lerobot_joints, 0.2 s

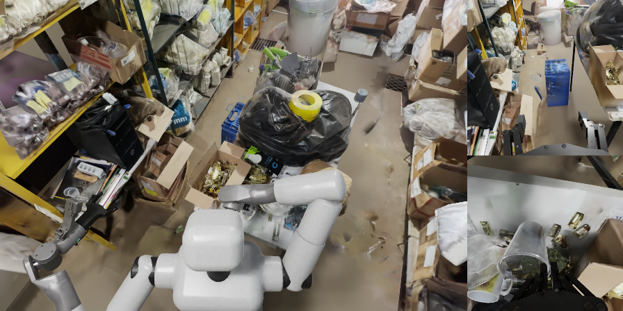R joints 139 18 -122 -124 24 11 64, 294 -71 126, 25 -14 -96, 22 97 -9, 5. L joints 67 30 -95 -124 -69 34 -58, 255 435 282, 89 -37 -25, -38 -92 -1, 72. Camera -138 -31 1199, 55 0 -84, 2 -100 2
{"right_j1.pos": 139.1, "right_j2.pos": 18.0, "right_j3.pos": -122.0, "right_j4.pos": -124.1, "right_j5.pos": 24.3, "right_j6.pos": 11.4, "right_j7.pos": 64.3, "right_grip.pos": 7, "left_j1.pos": 67.2, "left_j2.pos": 30.2, "left_j3.pos": -95.3, "left_j4.pos": -124.3, "left_j5.pos": -68.6, "left_j6.pos": 33.6, "left_j7.pos": -57.8, "left_grip.pos": 100}

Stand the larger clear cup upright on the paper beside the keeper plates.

{"right_j1.pos": 139.9, "right_j2.pos": 15.9, "right_j3.pos": -121.1, "right_j4.pos": -126.8, "right_j5.pos": 26.3, "right_j6.pos": 15.3, "right_j7.pos": 64.5, "right_grip.pos": 3, "left_j1.pos": 67.2, "left_j2.pos": 30.2, "left_j3.pos": -95.3, "left_j4.pos": -124.3, "left_j5.pos": -68.6, "left_j6.pos": 33.6, "left_j7.pos": -57.8, "left_grip.pos": 100}
